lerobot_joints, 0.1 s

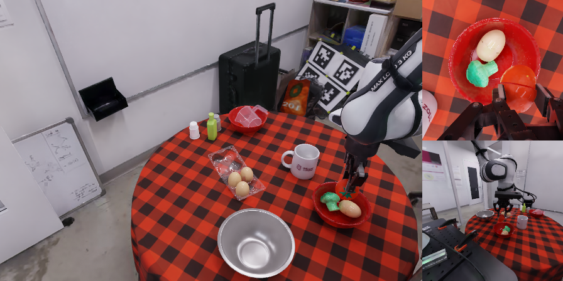R joints 1 23 -13 -140 22 157 -66, 444 -111 152, -5 7 -100, -56 83 9, 39. Camera 302 505 750, 58 -51 -63, -69 -72 -4
{"j1.pos": 0.6, "j2.pos": 22.7, "j3.pos": -13.4, "j4.pos": -139.9, "j5.pos": 22.1, "j6.pos": 157.1, "j7.pos": -66.5, "grip.pos": 44}

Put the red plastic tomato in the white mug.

{"j1.pos": 1.3, "j2.pos": 26.7, "j3.pos": -15.9, "j4.pos": -131.4, "j5.pos": 20.1, "j6.pos": 153.1, "j7.pos": -60.2, "grip.pos": 0}
